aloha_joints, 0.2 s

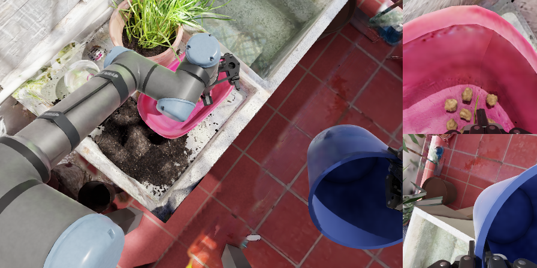R joints -67 -70 -101 -73 79 110, 482 -294 433, 46 0 -89, -89 -1 -46, 12. L joints -97 -117 -100 -53 90 46, 585 98 34, 0 0 -100, -80 -59 0, 0. Camera 319 1 960, 15 6 -99, 36 -93 0
[-1.697, -2.048, -1.746, -0.921, 1.573, 0.806, 0.00, -1.163, -1.219, -1.761, -1.281, 1.386, 1.924, 0.13]

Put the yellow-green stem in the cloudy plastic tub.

[-1.697, -2.053, -1.751, -0.909, 1.573, 0.805, 0.00, -1.163, -1.219, -1.761, -1.281, 1.386, 1.924, 0.00]
